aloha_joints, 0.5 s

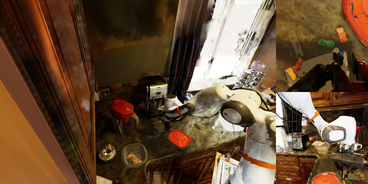R joints -7 15 -13 -126 4 142 -56, 521 -189 24, -1 0 -100, -54 84 0, 21. Camera 303 596 922, 45 -70 -56, -84 -54 0
[-0.122, 0.268, -0.222, -2.200, 0.064, 2.480, -0.969, 0.25]

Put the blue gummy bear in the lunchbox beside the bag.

[-0.130, 0.294, -0.213, -2.198, 0.090, 2.524, -0.978, 0.26]
